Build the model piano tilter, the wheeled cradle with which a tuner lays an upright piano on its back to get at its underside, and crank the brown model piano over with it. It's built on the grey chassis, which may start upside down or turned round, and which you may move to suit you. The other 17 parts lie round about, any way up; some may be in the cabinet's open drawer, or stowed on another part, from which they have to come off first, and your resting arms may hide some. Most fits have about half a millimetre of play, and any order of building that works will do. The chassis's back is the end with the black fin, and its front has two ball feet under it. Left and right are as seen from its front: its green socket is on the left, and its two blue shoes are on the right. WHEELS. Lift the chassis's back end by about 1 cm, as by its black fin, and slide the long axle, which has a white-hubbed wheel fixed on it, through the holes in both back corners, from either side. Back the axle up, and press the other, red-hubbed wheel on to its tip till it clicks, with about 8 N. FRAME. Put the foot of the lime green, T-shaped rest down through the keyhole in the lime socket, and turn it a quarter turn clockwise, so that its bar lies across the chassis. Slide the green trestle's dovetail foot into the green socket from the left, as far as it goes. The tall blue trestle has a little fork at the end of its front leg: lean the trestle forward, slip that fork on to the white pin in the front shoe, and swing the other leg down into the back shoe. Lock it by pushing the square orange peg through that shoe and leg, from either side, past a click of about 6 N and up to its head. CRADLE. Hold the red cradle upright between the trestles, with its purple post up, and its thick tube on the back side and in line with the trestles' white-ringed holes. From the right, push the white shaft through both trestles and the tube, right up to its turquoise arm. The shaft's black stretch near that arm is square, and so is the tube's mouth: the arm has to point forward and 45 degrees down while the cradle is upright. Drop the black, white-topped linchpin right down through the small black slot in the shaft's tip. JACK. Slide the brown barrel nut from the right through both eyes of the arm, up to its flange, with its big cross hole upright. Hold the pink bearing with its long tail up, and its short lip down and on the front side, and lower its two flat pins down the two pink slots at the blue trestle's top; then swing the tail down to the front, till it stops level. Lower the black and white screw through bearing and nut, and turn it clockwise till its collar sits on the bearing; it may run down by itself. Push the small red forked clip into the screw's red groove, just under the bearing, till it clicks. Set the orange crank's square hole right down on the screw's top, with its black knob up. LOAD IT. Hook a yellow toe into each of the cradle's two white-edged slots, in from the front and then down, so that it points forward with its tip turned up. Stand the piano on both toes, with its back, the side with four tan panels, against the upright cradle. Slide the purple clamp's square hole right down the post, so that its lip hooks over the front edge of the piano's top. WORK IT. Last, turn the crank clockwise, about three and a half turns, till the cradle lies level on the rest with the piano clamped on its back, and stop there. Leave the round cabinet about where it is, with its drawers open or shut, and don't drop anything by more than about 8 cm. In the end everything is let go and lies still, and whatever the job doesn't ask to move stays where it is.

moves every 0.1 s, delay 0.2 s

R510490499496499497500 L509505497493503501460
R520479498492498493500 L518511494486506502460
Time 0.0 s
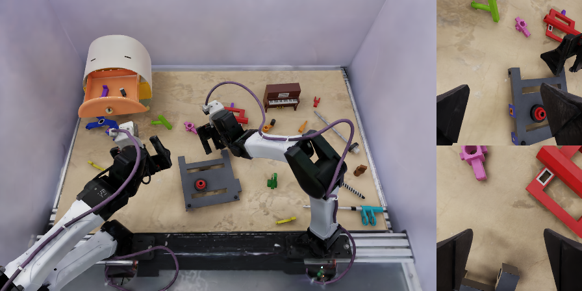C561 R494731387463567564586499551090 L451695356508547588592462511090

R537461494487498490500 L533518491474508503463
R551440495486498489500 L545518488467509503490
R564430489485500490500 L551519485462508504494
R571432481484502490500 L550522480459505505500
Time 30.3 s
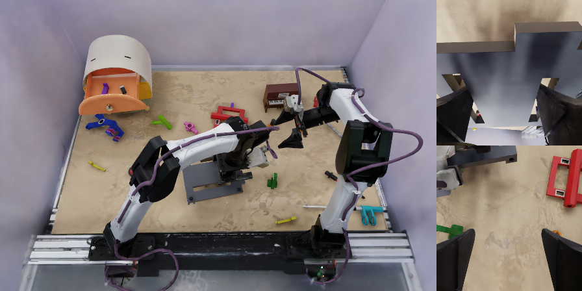C561 R549709375411546495495500600085 L502727351495600502525503403076

L502482503500486470490
L508473505502485465490
L515467506503486462490
L520467507503487461490
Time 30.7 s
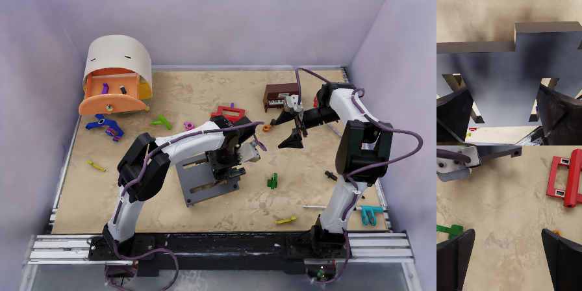C561 R549709375411546495495500600085 L497728353511599501537496407076

L522465507503489460490
L525461508503490458490
L527457510505492456490
L529452512506493454490
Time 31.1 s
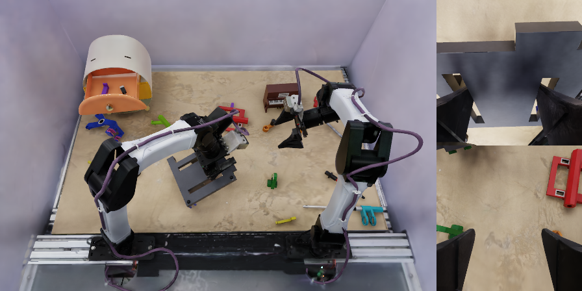C561 R549709375411546495495500600085 L495722354532595505546489412076

L532451513509496453490
L534449515510498451490
L536450516513501450490
L536448518515504449490
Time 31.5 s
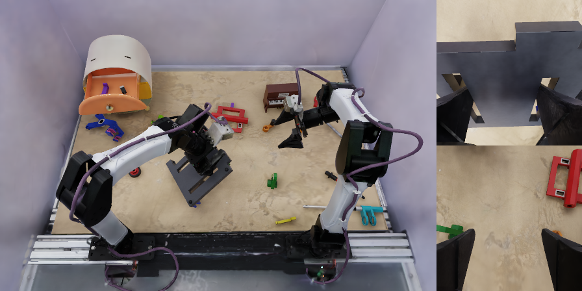C561 R549709375411546495495500600085 L492716355553584512551480416076

L537446520518507448490
L537443521521510448490
L537447520525515448490
L535450518527518450490
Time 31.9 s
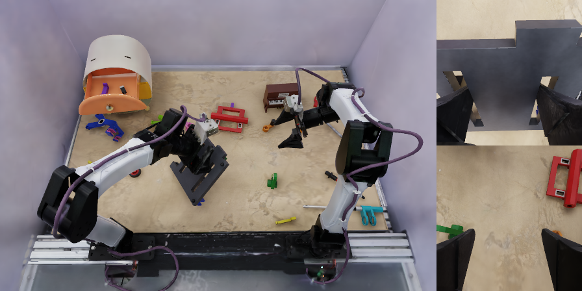C561 R549709375411546495495500600085 L491713358572566521550472418076

L530456515530522451490
L526461513533525452490
L522470511534527455490
L518479508535529458490
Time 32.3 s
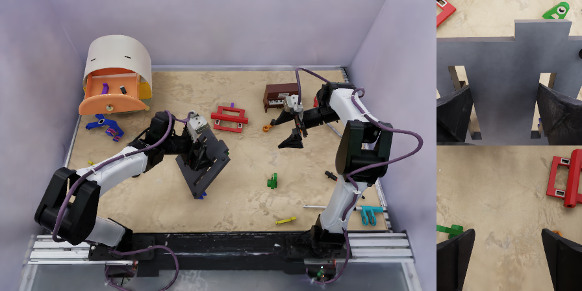C561 R549709375411546495495500600085 L495710362586544525540470413076

L513484504534528463490
L509488500533527467490
L505488495529524472490
L503487491525521477490
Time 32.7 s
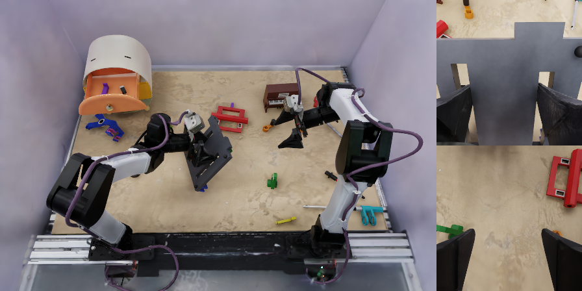C561 R549709375411546495495500600085 L498710367595523521527476407076

L501485487520517481490
L501483485515513486490
L500483487512509490490
L500484490511506492490
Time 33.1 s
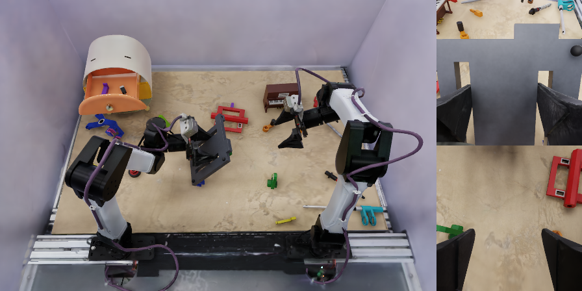C561 R549709375411546495495500600085 L499710368599506511511485402076

L501484491510505493490
L501484492509505493490
L501484493509504494490
L502485494508504494490
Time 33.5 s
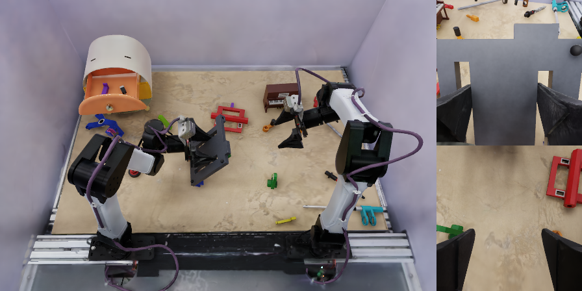C561 R549709375411546495495500600085 L499710367600503508508488401076

L502485496508503495490
L502486499508502496490
L502486502509500496490
L502487504509499497490
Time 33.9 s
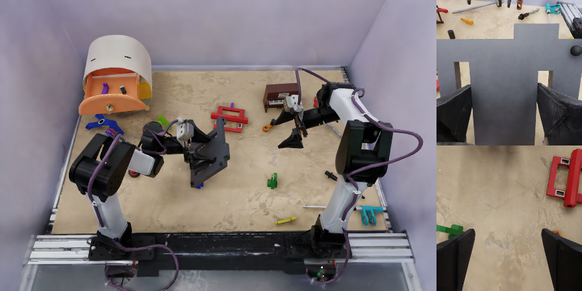C561 R549709375411546495495500600085 L499709364600500504504487401076

L502487506509498497490
L502488506509498498490
L501490506508498498490
L501492506506498498490
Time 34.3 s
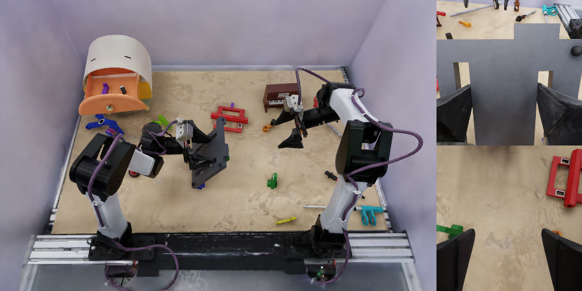C561 R549709375411546495495500600085 L499708364600499503503489401076

L500493505505498499490
L501495504504499499490
L501497503
L500498503
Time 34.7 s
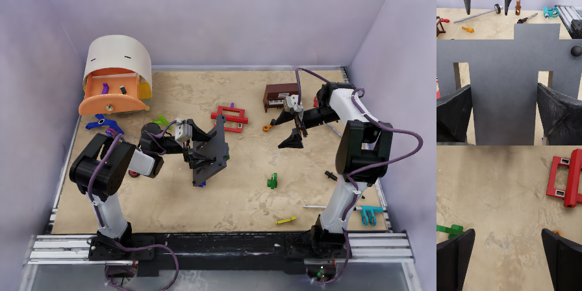C561 R549709375411546495495500600085 L499707364600497503503493400076

L500498503
L500498503
L501498502
L501498502
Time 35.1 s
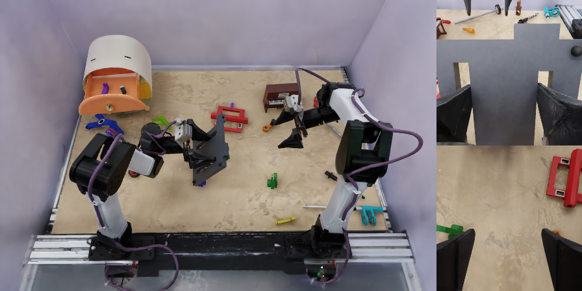C561 R549709375411546495495500600085 L499707364600497503503494400076

L500498502
L500498502
L500498502
L501499501
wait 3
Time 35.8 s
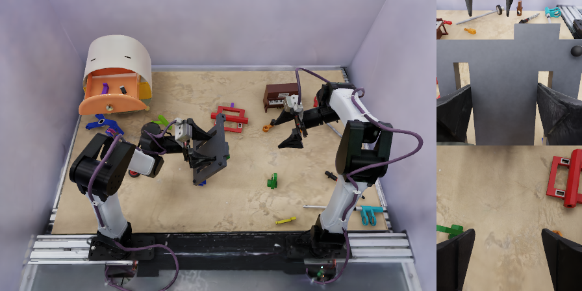C561 R549709375411546495495500600085 L499706365600497504503495400076

hold
L504500500499498500490
L508500499499496500490
L512500500499493500490
L515500498499492500490
L514501498499492500490
L510501498499491500490
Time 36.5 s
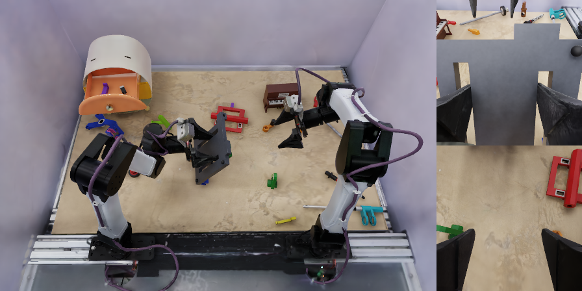C561 R549709375411546495495500600085 L501706366600497507507495400076

L504504499500493500490
L500508498500495500490
L497513495498497501490
L497516493496498502490
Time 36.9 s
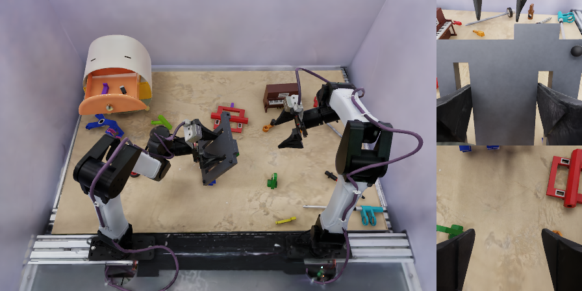C561 R549709375411546495495500600085 L505706366599497514513494401076

L497516491496499502490
L497517491495500503490
L498517490495501503490
L498519489494501503490
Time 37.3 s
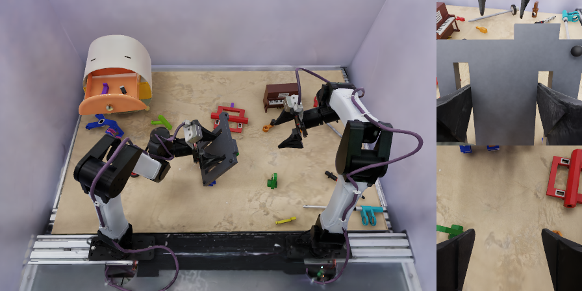C561 R549709375411546495495500600085 L505708367599498517516493402076

L498518489494501503490
L497520489493501503490
L497523488492501504490
L497523487492501504490
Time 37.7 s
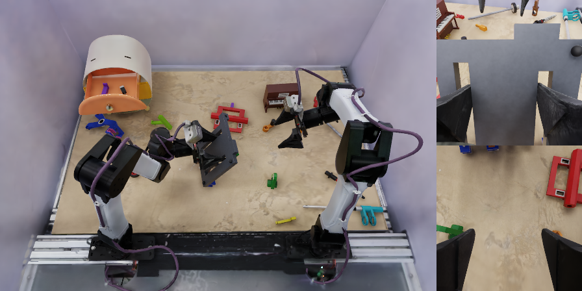C561 R549709375411546495495500600085 L505709367599499517517492402076

L497523488492501504490
L497523488492501504490
L497523488492501504490
L497523488492501504490
L497523488492501504490
L497523488492501504490
L497522489491501504490
L498522490490502504490
L498522491490502504490
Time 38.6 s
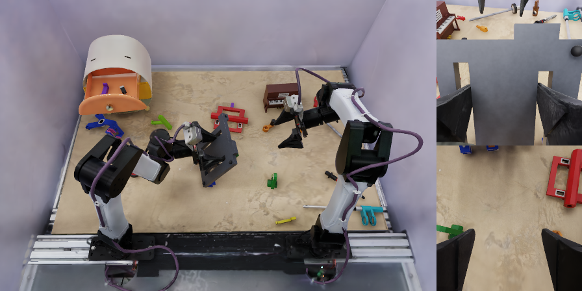C561 R549709375411546495495500600085 L504709366598498517517494402076

L498521491490502505490
L498521491490502505490
L498521492490502505490
L498521492490502505490
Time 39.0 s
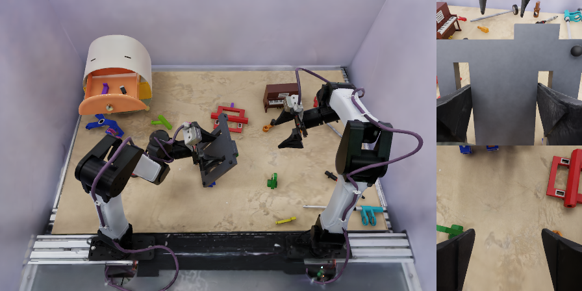C561 R549709375411546495495500600085 L504709366598497518518494402076

L494518494491501504490
L489514496492500504490
L485513495492500503490
L484511493492501503490
L482510493493501503490
L481509494493501503490
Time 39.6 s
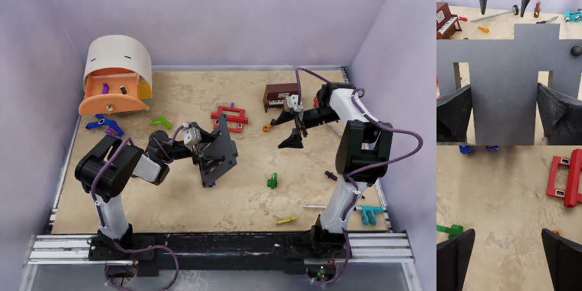C561 R549709375411546495495500600085 L503709366598496519518494402076

L480508495493501503490
L480506496494501503490
L480505497494500503490
L480504499494499503490
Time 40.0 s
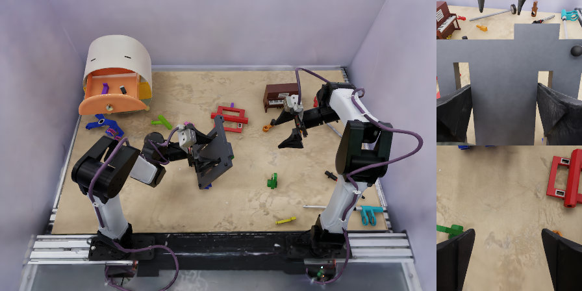C561 R549709375411546495495500600085 L500709364598496517517494402076

L480504500495499502490
L480503501495498502490
L480502502496498501490
L480502502496497501490
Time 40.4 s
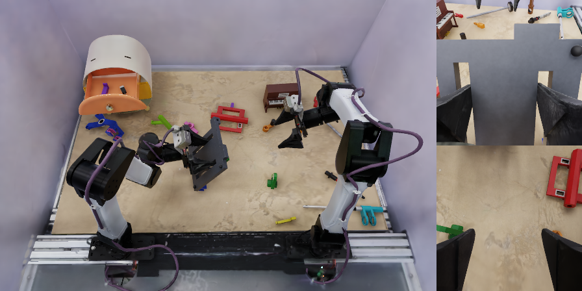C561 R549709375411546495495500600085 L496709362599497515515493401076

L480502503497497501490
L480501503497497501490
L483501504496497501490
L484501505497497501490
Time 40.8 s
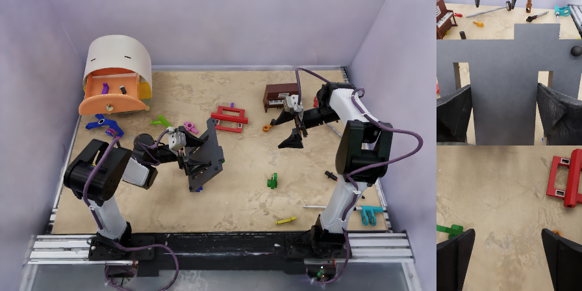C561 R549709375411546495495500600085 L493709361599497515515494401076

L484502505497497501490
L484502505497497501490
L483502505497496501490
L482502505497496501490
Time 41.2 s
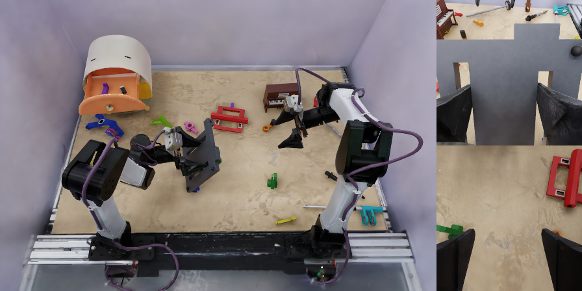C561 R549709375411546495495500600085 L491709361599497514514494401076

L483502504497496501490
L486502505497497501490
L489502506497497501490
L491502506497497501490
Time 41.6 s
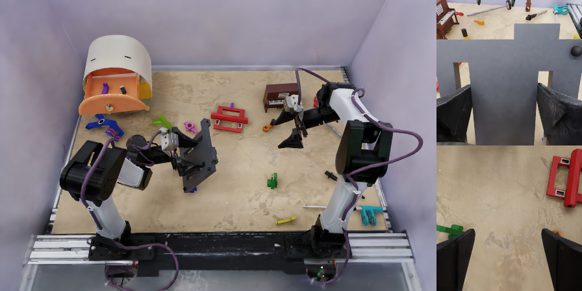C561 R549709375411546495495500600085 L489709361599497515514494401076

L491502506497497501490
L491502506497497501490
L492502506497497501490
L494502505497497501490
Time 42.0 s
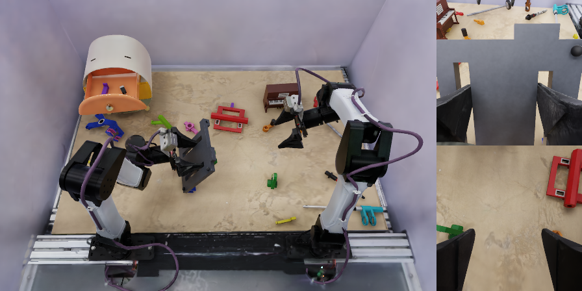C561 R549709375411546495495500600085 L488709361599497514514494401076

L495502505498497501490
L496502504498497501490
L498502503
L499502503
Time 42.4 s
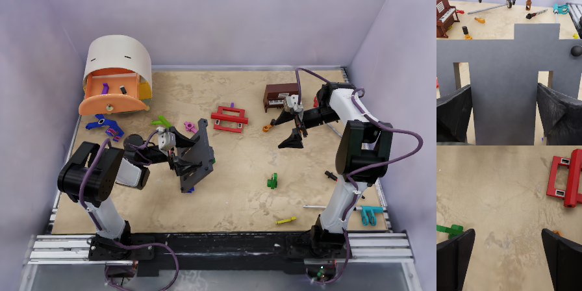C561 R549709375411546495495500600085 L486709361599497515515492401076

L499502503
L499502503
L499497502
L500492501
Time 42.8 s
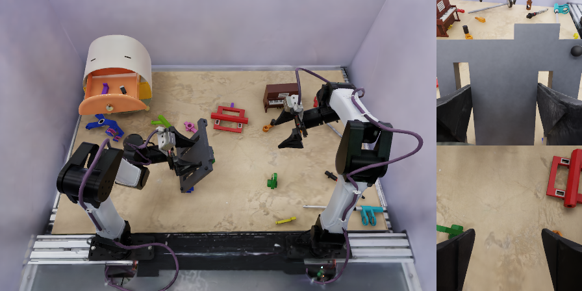C561 R549709375411546495495500600085 L486709361599498515515492401076

L500485501499500500490
L501479499
L502475498502503499490
L504472498505504498490
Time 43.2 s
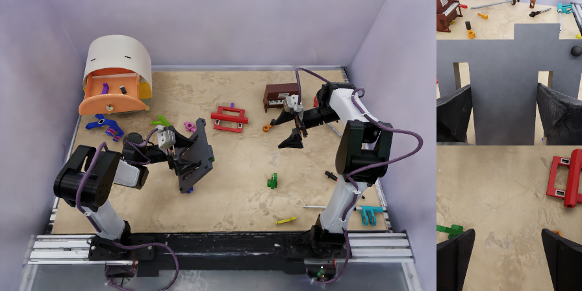C561 R549709375411546495495500600085 L485709362598501519519487403076

L506471499508505497490
L507472500509505496490
L507472501510505496490
L507472501510505496490
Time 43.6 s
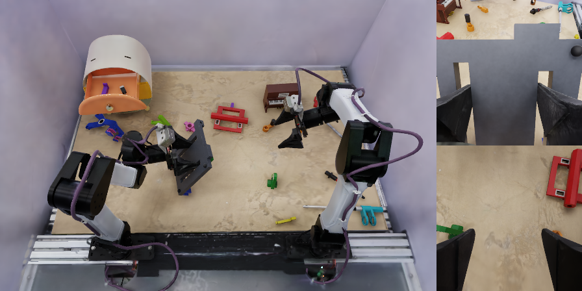C561 R549709375411546495495500600085 L484709361598503520520483403076

L507472501510505496490
L507472501510505496490
L507472501510505496490
L507473501511505496490
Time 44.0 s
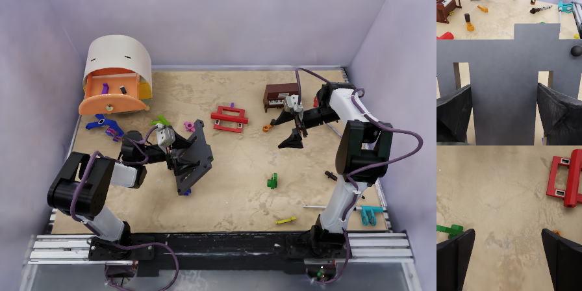C561 R549709375411546495495500600085 L484709361598504520520483404076

L506474500512504496490
L505477502513503496490
L503481502513502497490
L503485503512501498490
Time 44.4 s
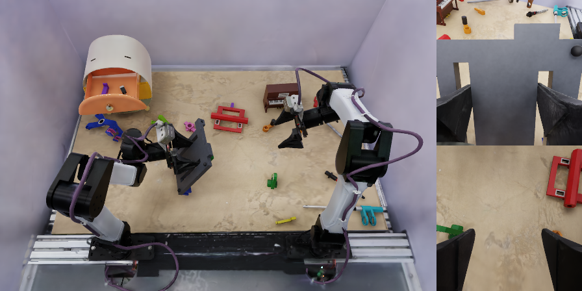C561 R549709375411546495495500600085 L485706361598502518518481404076

L502490503509500499490
L501493503507499499490
L500496504505499499490
L500498504503498500490
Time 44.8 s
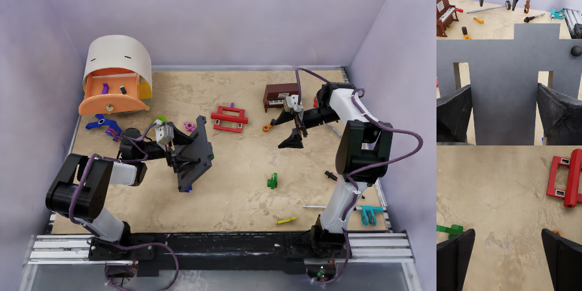C561 R549709375411546495495500600085 L486703361599499515515487402076

L499501503
L499503503
L499503502
L499503502
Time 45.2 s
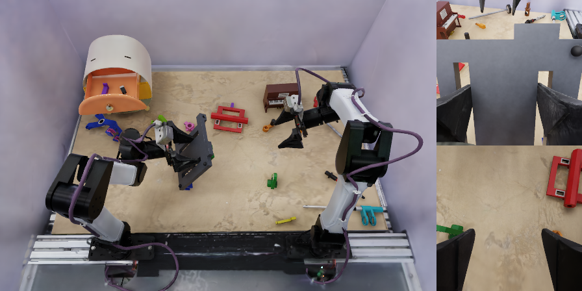C561 R549709375411546495495500600085 L486701361599498515515491401076

L500503501
L500503501
L500503501
L500502501
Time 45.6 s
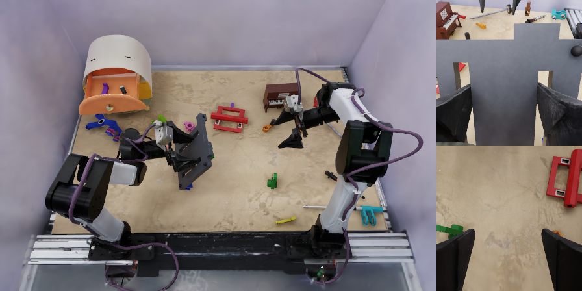C561 R549709375411546495495500600085 L486702361599498515515492401076

hold
hold
hold
hold
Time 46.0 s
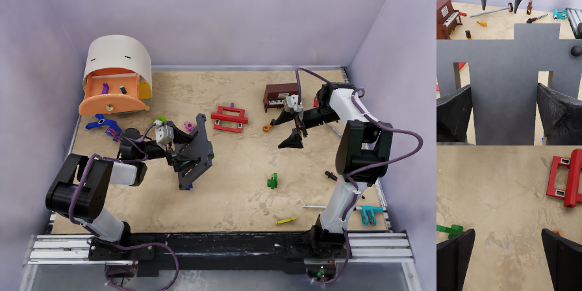C561 R549709375411546495495500600085 L486702362599498516516490402076

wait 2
L507499501501501499490
L515498503
L526498507502501497490
L533499513501500496490
L536502518500498495490
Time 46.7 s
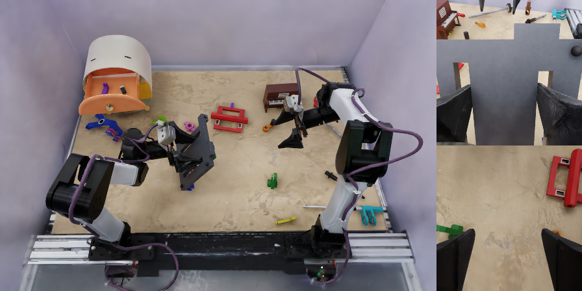C561 R549709375411546495495500600085 L488702361599498514514491401076

L535501520499496495490
L535497521501496494490
L535493521502496494490
L536492522503496493490
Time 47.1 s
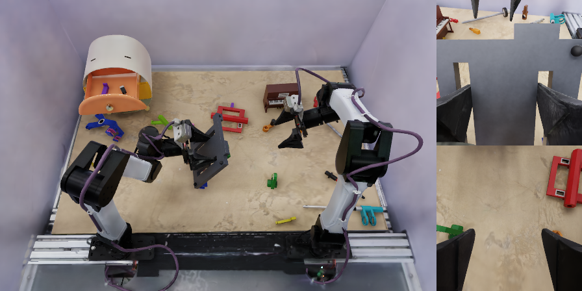C561 R549709375411546495495500600085 L500703363599497512511490401076

L533492521502495493490
L524493517502496494490
L515498514502496495490
L510502512503496495490
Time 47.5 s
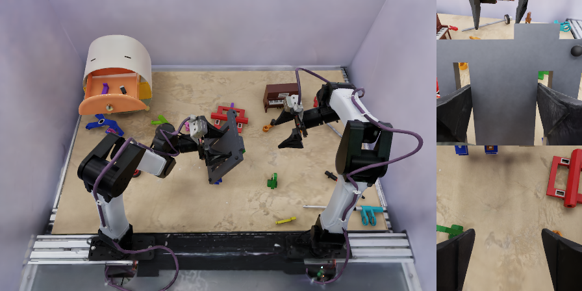C561 R549709375411546495495500600085 L511704367599494512511490401076

L506501511503496495490
L504502508503497495490
L502499506504498495490
L501495506505498494490
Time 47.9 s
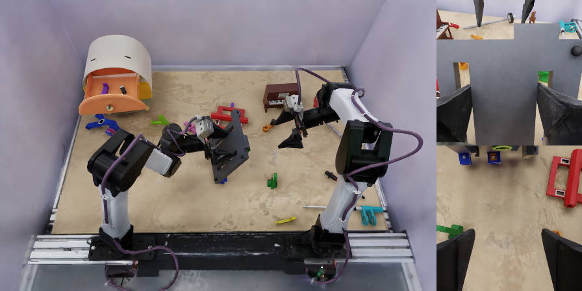C561 R549709375411546495495500600085 L514708369599495514513488402076

L501498505504498495490
L500501504502498496490
L500503504501498497490
L500506503499498498490
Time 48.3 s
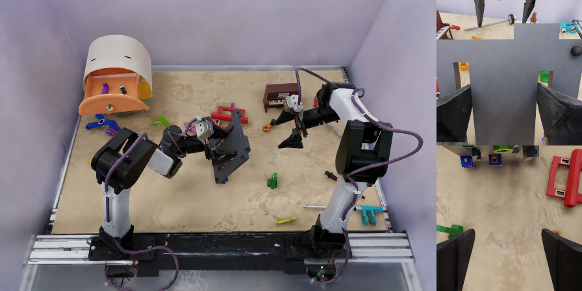C561 R549709375411546495495500600085 L515708370599492514513490401076

L499509503498498500490
L499512502497499500490
L499511502497499500490
L499512502497499500490
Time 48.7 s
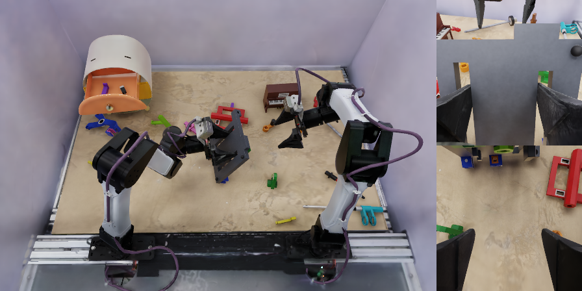C561 R549709375411546495495500600085 L515708370599491514513490401076

L499511502497499501490
L499511502497499501490
L499511502497499501490
L499512502497499501490
L499511502497499501490
L499511501497499501490
L498511501497498502490
